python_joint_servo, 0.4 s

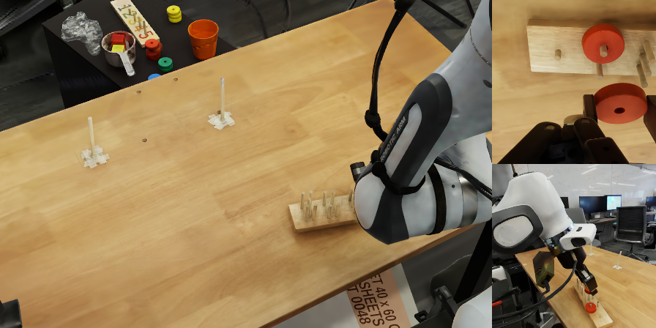R joints -11 7 0 -168 2 200 -1, 418 -86 94, 40 -8 -91, 21 98 0, 36. Camera -156 437 1003, 59 -28 -76, -44 -90 0
arm.servo_j([-0.184, 0.115, -0.007, -2.936, 0.033, 3.483, -0.022])
arm.gripper.move(0.036)

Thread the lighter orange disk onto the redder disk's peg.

arm.servo_j([-0.218, 0.129, -0.006, -2.969, -0.007, 3.551, 0.014])
arm.gripper.move(0.000)
